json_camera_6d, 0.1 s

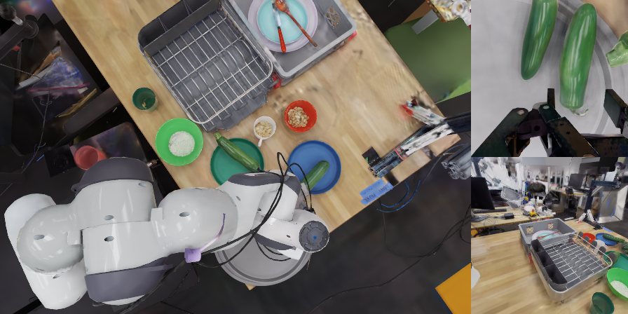R 172 193 1060, 0 6 100, 94 -35 2, 56. Camera 1140, 0 -7 -100
{"arm": {"position": [0.172, 0.193, 1.060], "rotation": [-0.354, -0.934, 0.052, 0.935, -0.354, 0.023], "gripper": 0.056}}

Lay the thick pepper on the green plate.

{"arm": {"position": [0.171, 0.197, 1.097], "rotation": [-0.357, -0.932, 0.061, 0.934, -0.357, 0.021], "gripper": 0.055}}
